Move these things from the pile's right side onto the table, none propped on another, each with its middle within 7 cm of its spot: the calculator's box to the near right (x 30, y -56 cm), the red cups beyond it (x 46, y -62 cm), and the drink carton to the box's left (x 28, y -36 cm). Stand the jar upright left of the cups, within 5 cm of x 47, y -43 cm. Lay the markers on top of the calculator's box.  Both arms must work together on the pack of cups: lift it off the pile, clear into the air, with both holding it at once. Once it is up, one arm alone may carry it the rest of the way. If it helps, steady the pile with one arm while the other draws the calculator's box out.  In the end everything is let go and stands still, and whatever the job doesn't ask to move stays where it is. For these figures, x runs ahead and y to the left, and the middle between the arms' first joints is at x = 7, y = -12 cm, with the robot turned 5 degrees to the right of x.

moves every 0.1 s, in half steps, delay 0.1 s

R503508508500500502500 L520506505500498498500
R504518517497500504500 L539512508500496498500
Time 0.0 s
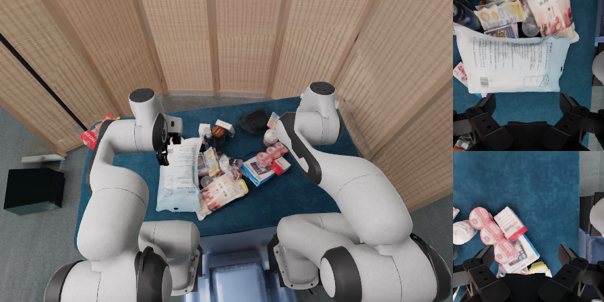C560 R570718375500600497503497400085e575631260 L444717371499600499506499400085e450632253

R506532529495500507500 L571524514499492496500
R508544540493500509500 L598534520497490493500
R511560552490498513500 L624548526495488491500
R511568562490498515500 L637558530495486491500
R512574572487496518500 L647564532494484489500
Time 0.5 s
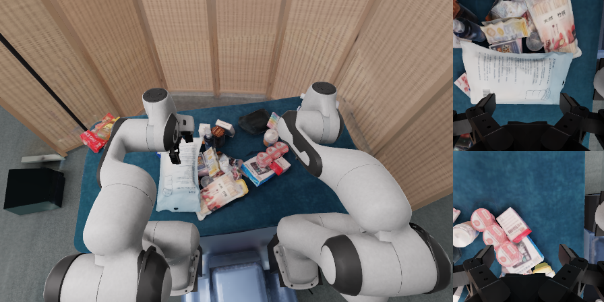C560 R571724380496600496502496400085e575629268 L459720374502600500512500401085e450630257

R513578579487496518500 L649566532494484489500
R514582583485496520500 L651564534492484489500
R514584585485498518500 L650558536492482489500
R512586587485498518500 L652556540492482489500
R512586587487496518500 L654556541492482487500
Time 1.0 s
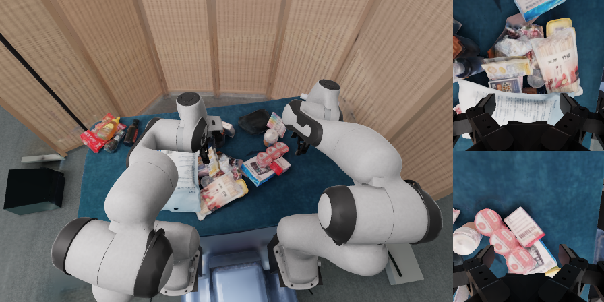C560 R575739394484598488503489401085e576625294 L488730379508600500522498402085e452626272

R512588587487496518500 L656556541492484487500
R514588587487496518500 L656558541492484487500
R516588587489496519500 L658558539492482487500
R515588589489496519500 L660558540492482487500
R514590583489496517500 L660560538492482487500
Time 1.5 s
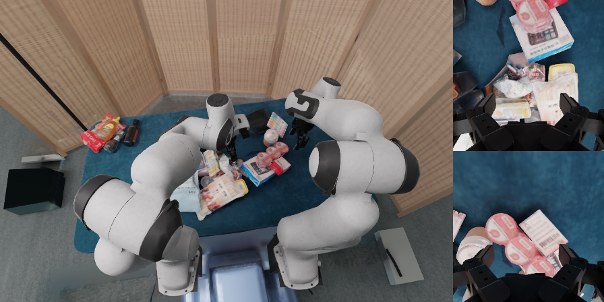C560 R577751406475595483505484401085e576627316 L512738385513599500530496405085e456624289

R511590574489498517500 L660560538490482486500
R504590553490498515500 L652566536492484489500
R497586534492498513500 L646572538492486489500
R490576515495496509500 L613586531493490493500
R483564504497496508500 L585596525494492497500
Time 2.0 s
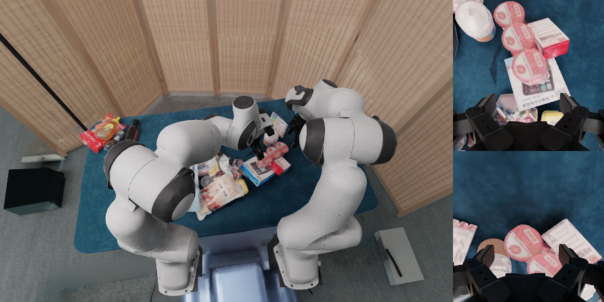C560 R577767414469592478506479403085e576634335 L538747390521598499539491408085e462627309

R484552502 L554592516
R484542502 L535582511
R490528503 L521556509
R496520501 L511532508
R498514502 L507514509
